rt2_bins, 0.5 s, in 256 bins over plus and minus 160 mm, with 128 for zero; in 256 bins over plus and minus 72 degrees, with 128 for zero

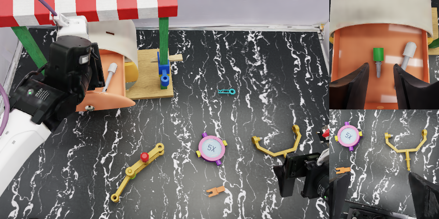R 175 -278 236, 80 17 -57, 21 -98 0, 89. L 388 207 263, 84 10 -54, 13 -99 1, 37. Camera -7 10 853, 44 1 -90, 3 -100 0

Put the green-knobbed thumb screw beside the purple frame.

0 128 128 128 128 128 128 0 128 128 128 128 128 128 149
